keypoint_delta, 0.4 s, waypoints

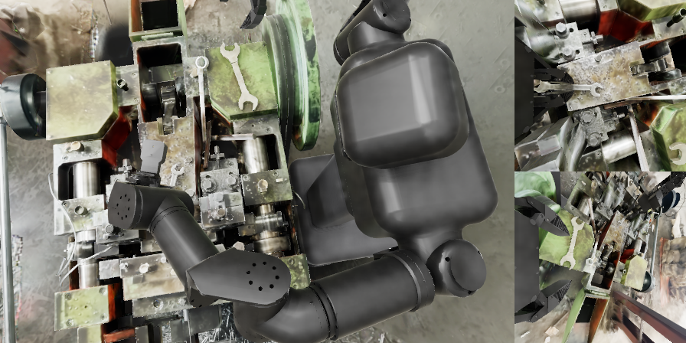R -68 757 595, -48 82 -32, -53 2 84, 94. L -240 910 167, 3 98 21, 99 1 -15, 13. Camera 913, 0 97 24, 100 0 0

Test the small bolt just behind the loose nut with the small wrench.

L497511505490498504517499501
